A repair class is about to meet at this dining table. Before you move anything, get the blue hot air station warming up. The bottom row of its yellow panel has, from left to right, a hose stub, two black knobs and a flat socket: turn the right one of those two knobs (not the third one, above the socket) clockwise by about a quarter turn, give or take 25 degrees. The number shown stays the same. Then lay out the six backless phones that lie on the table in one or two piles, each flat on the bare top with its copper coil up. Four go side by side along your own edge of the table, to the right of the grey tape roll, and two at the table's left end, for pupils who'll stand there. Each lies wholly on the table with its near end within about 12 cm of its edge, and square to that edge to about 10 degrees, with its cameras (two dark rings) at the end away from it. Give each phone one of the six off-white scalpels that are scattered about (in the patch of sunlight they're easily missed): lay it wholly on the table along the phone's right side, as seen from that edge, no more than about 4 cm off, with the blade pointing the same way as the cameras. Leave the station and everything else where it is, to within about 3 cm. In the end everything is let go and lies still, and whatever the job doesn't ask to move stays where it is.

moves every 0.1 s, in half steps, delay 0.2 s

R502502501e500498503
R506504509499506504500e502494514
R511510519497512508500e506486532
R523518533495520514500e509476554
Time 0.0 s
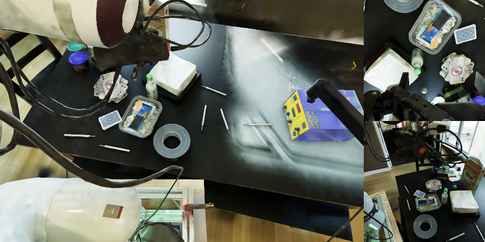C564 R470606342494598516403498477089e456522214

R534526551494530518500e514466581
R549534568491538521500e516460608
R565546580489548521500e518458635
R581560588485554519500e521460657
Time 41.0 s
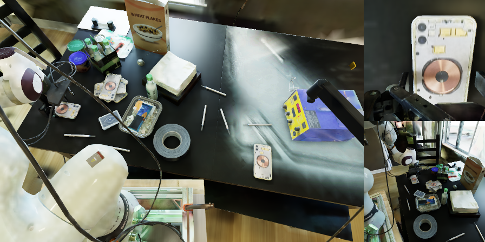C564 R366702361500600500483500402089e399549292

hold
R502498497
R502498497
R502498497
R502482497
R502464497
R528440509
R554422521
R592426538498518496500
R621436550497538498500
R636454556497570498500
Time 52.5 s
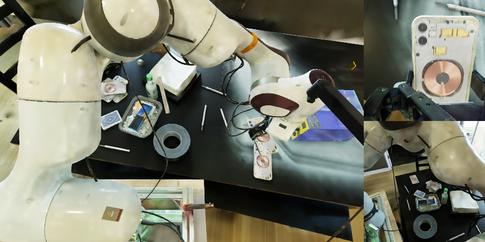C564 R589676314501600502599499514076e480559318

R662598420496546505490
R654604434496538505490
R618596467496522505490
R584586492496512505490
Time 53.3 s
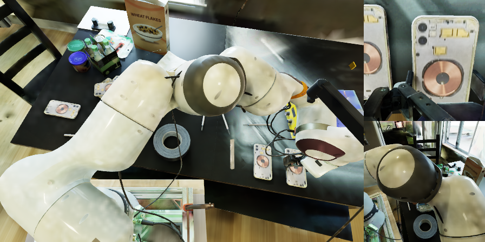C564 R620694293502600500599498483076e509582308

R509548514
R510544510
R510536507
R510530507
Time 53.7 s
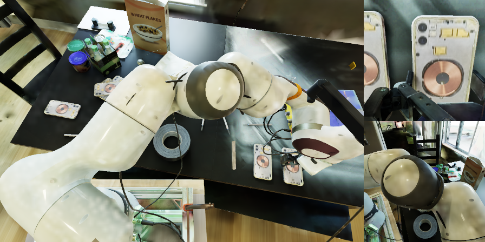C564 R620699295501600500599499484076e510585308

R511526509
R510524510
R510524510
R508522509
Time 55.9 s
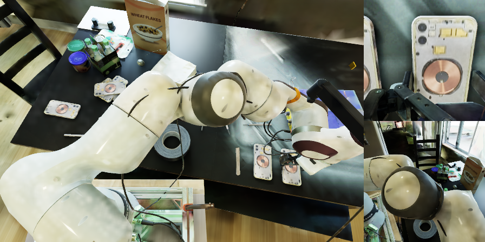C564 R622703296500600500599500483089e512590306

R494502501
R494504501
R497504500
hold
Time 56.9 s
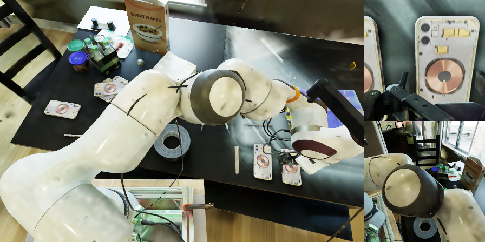C564 R621702297500600500598500482089e512589307

R438432541500478503490
R412444559500458503490
R398460573498428503486
R398472578497406500494
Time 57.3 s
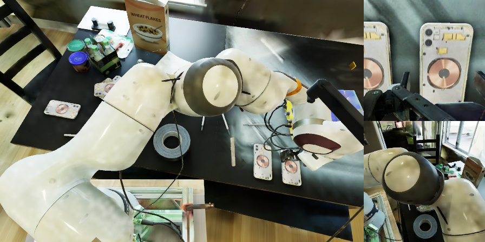C564 R617694302501600501599500490078e506582311

R410480585496390499488
R422486589497384498493
R440488595498382499491
R456488600500380497500
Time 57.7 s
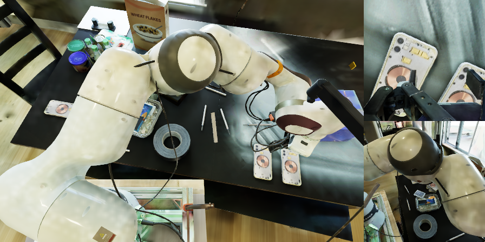C564 R604691314499600500594501533067e497575317

R474488603500380497500
R485490605501380496500
R501494597501384496500
R513498588501388496500
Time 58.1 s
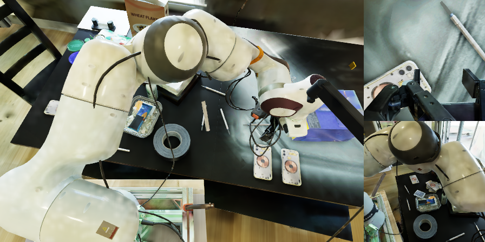C564 R595691331498600500558501581061e490571320

R522502560501412496500
R529508538500434497500
R532506517500462497500
R535504504500478497500
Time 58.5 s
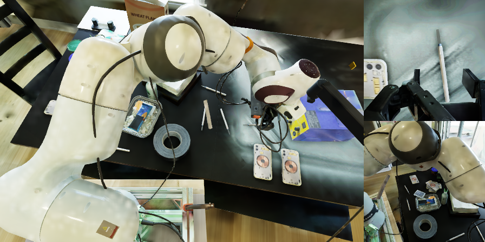C564 R592691343498600500510500600061e489571320

R533504500498490496500
R528504499498494496500
R527504501498496496500
R524504501
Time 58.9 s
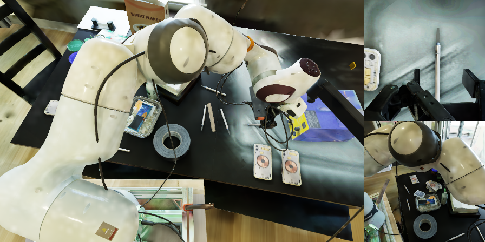C564 R593691345498600501499499600061e490571319

R524504501
R518504499
R512506497
R506506499
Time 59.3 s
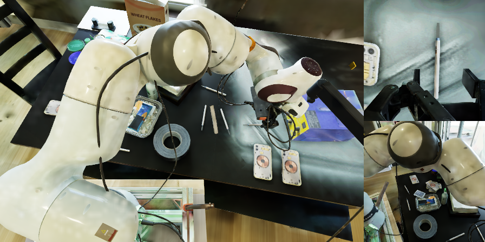C564 R595691345499600500497500600061e492571319

R501506498
R499504502
hold
hold
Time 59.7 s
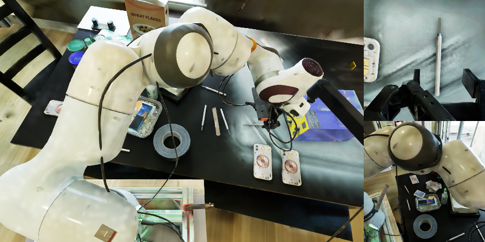C564 R596692345500600500496500600061e493572318

hold
hold
hold
hold
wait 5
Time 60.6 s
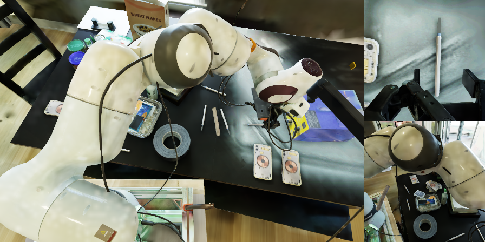C564 R596692345500600500497500600061e493573318

R500498497
R498498496
R498500496
R497500498
R497500498
R494514498
R494528498
R496538499500498500500
R499544502
R502544504
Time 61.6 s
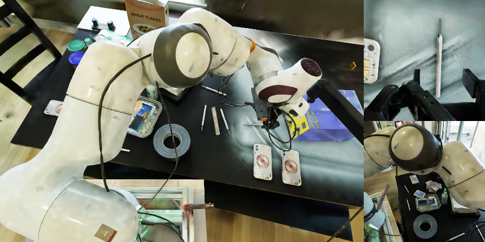C564 R596692344500600499497501600061e492573319

R504540505
R506534509
R509526512506498499500
R510524513507498500500
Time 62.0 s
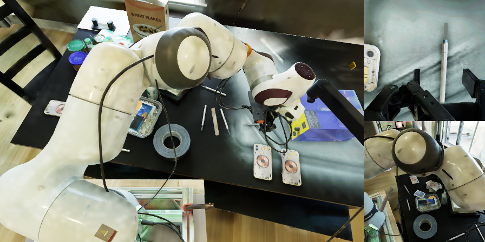C564 R594697343500600497496503600061e492575319

R510526513507498500500
R512526514507498500500
R512524514507498500500
R515520514507498500500
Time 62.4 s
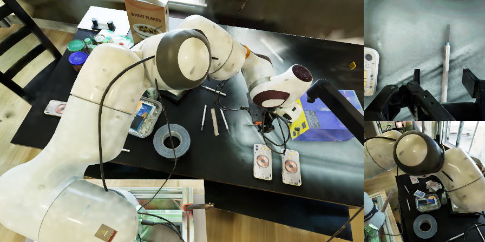C564 R594699343500600497497503600061e492576320

R515516514507498500500
R515512514507498500500
R513512515507498500500
R513512515507498500500
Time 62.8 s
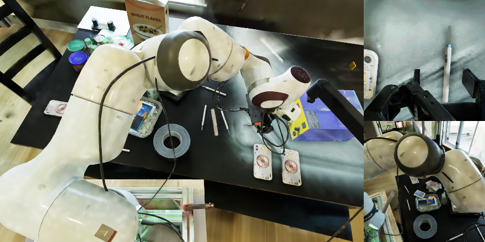C564 R594701343500600497497503600061e493577320

R513510513506496499500
R510508507
R506506505
R500502503
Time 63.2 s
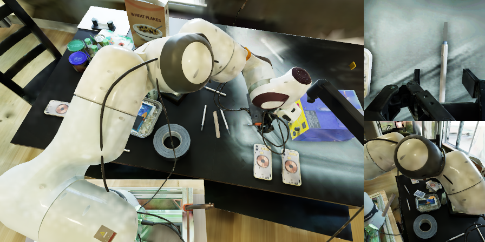C564 R595702344500600499496501600061e494578319

hold
hold
hold
hold
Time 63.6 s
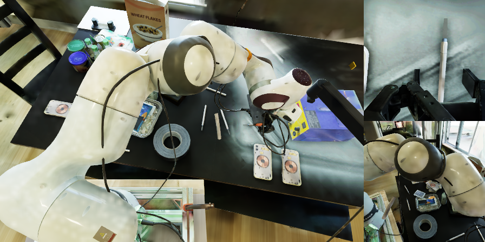C564 R596702345500600500495500600061e495579319

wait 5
R497498498500500500460
R497498498500502500460
R497498498500502500460
R497498498500502500460
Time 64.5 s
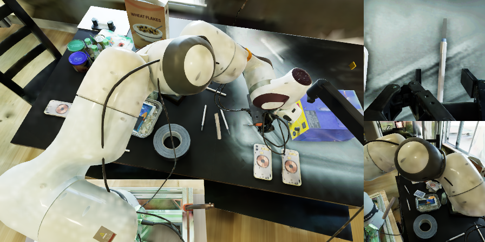C564 R596702345500600500495500600048e495579319

R498500493499502502462
R496502492499502502472
R496502492499500502481
R495502494499500502491
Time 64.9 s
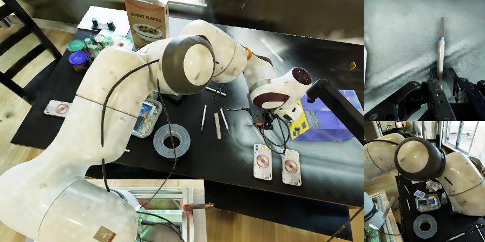C564 R596702346501600500495500600010e494579319

R495502494499500502493
R495502494499500502493
R495502494499500502493
R495502494
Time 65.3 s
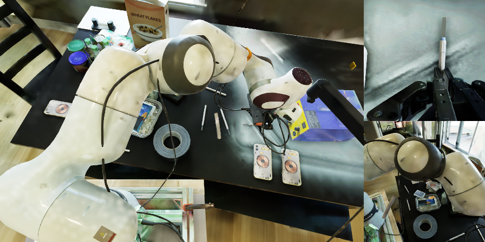C564 R596702345501600500495500600008e494578319

R496502495
R496502495
R496502495
R496484495
R496466495
R504448458499520502493
R512428429500540500493
R529426399502572501493
R538432385504596501493
R553448385507612500493
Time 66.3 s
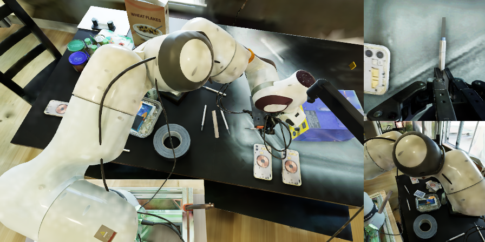C564 R597698336500600497507503600008e494576319

R568464388508618499493
R591478398508620496493
R607484406508622496493
R629494420505622496493
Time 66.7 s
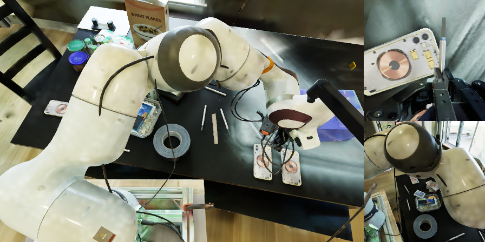C564 R603692314499600497557503582008e498573315

R647502434502620497493
R653514451502616497493
R652524466501610498493
R623532488501584498493
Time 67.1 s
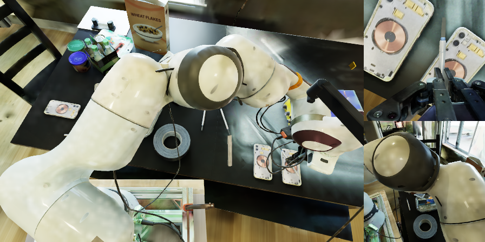C564 R619690295499600499597501524008e510578306

R594536506501562498493
R560542523501534498493
R539544535498518499493
R528540539501506498493
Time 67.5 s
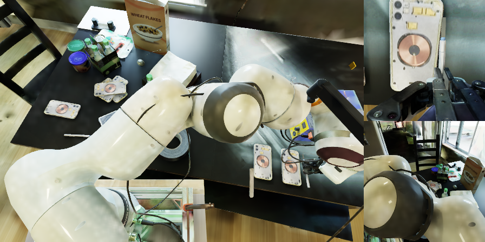C564 R631693289499600500599501488008e519587298

R525536537
R524526531
R527518528
R528510526
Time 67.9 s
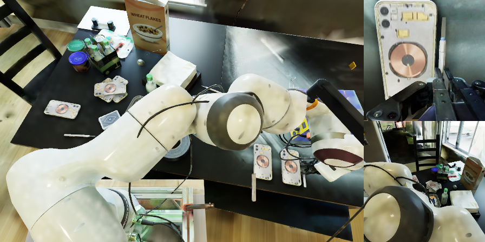C564 R632700290498600498599501483008e521593296

R526510525
R526510525
R525510527
R525510527
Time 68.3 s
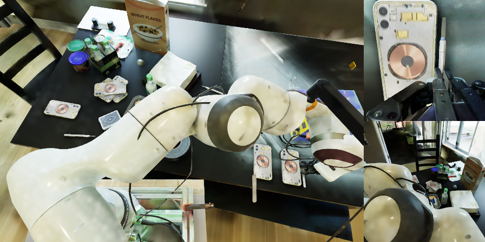C564 R633700290498600498599501483008e521593296

R525510527
R525510527
R525510527
R525510527
R525510527
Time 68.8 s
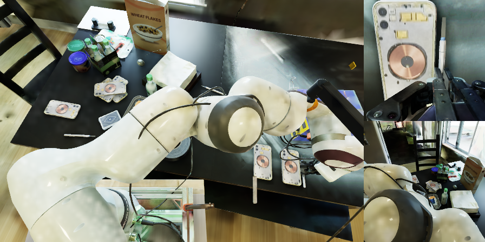C564 R633700290498600499598502482008e521594295

R525510527
R525510527
R525510527
R518498519
R513486513
R518484516
R523484520
R528484526
R528484532
R527486533501496496493
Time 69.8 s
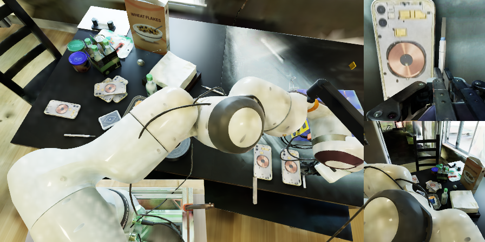C564 R633700289498600499598502481008e521594295

R526490532
R522496530
R521502526
R521500526
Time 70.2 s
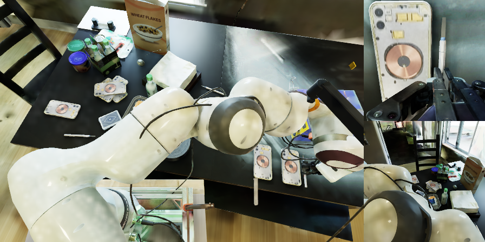C564 R634700290498600499598501482008e522594294

R521496526e509504484
R521492529e508502486
R521488529
R521484529
